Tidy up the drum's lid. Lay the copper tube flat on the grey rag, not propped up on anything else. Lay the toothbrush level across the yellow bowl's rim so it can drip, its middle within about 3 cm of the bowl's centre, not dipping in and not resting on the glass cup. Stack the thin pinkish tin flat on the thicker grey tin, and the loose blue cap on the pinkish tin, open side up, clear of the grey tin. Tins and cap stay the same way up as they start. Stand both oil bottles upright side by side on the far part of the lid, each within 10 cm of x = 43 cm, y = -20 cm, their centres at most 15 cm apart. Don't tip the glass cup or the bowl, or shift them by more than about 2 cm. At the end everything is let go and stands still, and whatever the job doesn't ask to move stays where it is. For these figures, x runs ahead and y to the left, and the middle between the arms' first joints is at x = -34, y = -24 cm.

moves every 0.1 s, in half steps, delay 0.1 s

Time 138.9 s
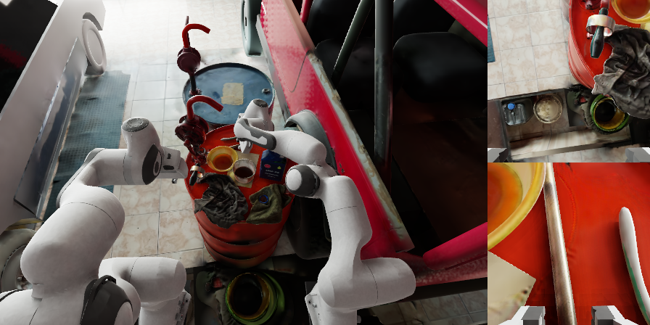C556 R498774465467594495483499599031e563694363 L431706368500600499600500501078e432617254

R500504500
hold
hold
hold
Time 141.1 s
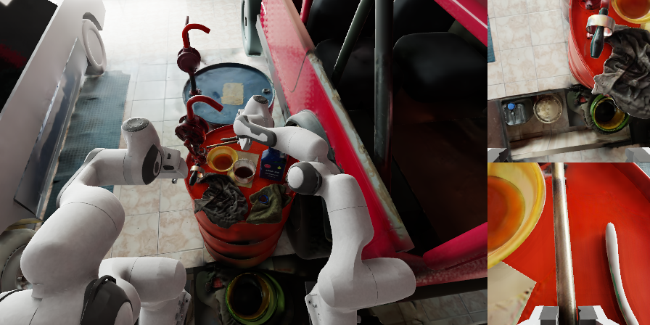C556 R497765466467594497481497598013e565686363 L431706368500600499600500501078e432617254

R540408437487486475490
R547412418485482469490
R550416407486478466490
R542428391490476469490
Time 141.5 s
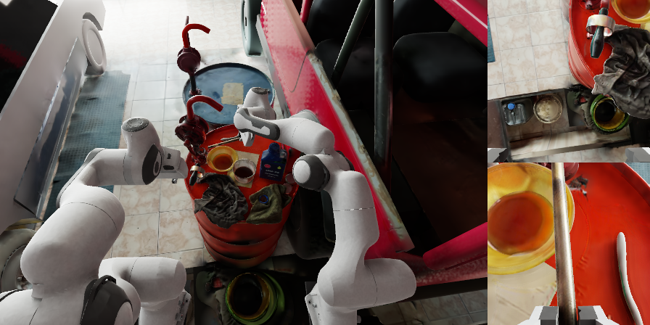C556 R501753458476597489474505596013e567673361 L431706368500600499600500501078e432617254

R533440377492474469490
R516458357496474474490
R502468340497472481490
R490480331501476487490
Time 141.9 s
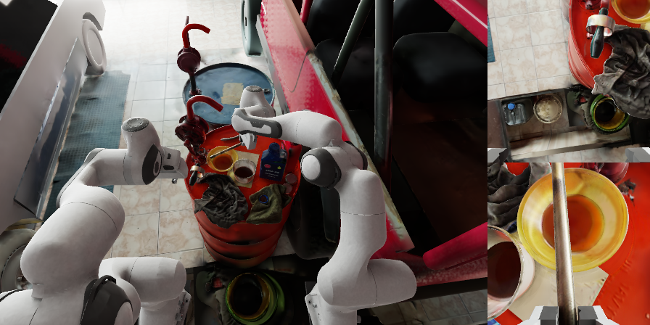C556 R502748442488598482464512593013e570657356 L431706368500600499600500501078e432617254

R483488328506478491490
R489498334508484495490
R494504338511492495490
R502510354512500497490
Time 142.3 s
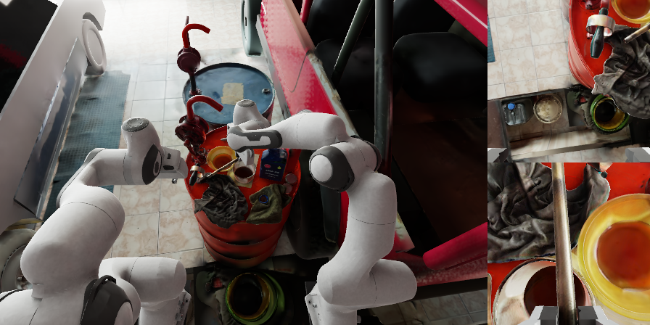C556 R498749419491598483456512589013e571644348 L431706368500600499600500501078e432617254

R507512365513504499490
R507514384514508500490
R504512398514512503490
R499510416513516506490
